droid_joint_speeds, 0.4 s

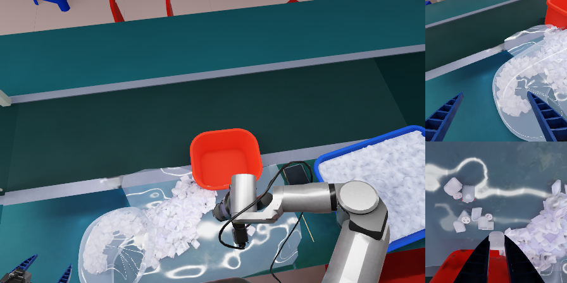R joints -78 -58 83 -115 109 -66 -16, 337 -120 94, 7 8 -99, -8 99 8, 20. L joints 31 25 56 -124 -88 -77 -35, 251 418 207, 76 -31 -57, -40 -92 -4, 102. Camera 142 -36 1115, 42 -7 -90, -16 -99 0

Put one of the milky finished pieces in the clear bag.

[-0.23, 0.17, -0.14, -0.38, 0.05, -0.05, 0.02, 1.00, 0.00, 0.00, 0.00, 0.00, 0.00, 0.00, 0.00, 0.00]
